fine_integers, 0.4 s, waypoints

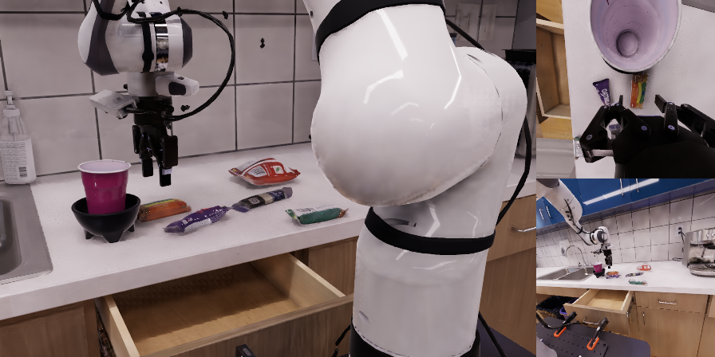R 661 64 270, 2 1 -100, 98 20 2, 71. Camera -309 310 568, 85 -44 -29, -46 -89 0
66057,6374,26960,19758,24314,268,7148

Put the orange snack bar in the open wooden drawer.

67522,6072,26149,20630,23719,-15,7206
